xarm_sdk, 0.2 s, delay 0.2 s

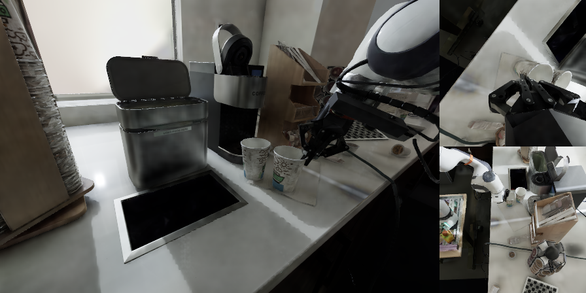R 480 48 100, 23 20 -95, 74 61 30, 7. Camera 277 484 320, 73 -54 -42, -57 -82 5
arm.set_servo_cartesian([479.6, 48.0, 100.0, 162.4, -0.2, 129.5])
arm.set_gripper_position(68)

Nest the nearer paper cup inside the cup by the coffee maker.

arm.set_servo_cartesian([478.7, 49.0, 110.2, 156.1, -0.1, 129.9])
arm.set_gripper_position(62)
